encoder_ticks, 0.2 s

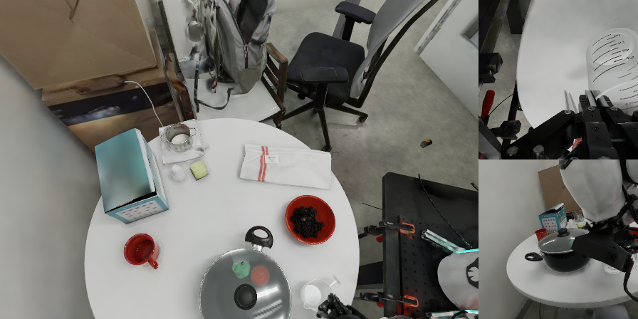R joints 58 21 -24 -147 -35 146 157, 346 130 83, 6 -50 -86, 100 2 6, 5. Camera 602 178 888, 11 -45 -89, -97 -24 0
2711,2292,1772,375,1646,3705,3840,5

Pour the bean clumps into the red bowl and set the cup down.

2712,2288,1771,371,1644,3706,3841,44
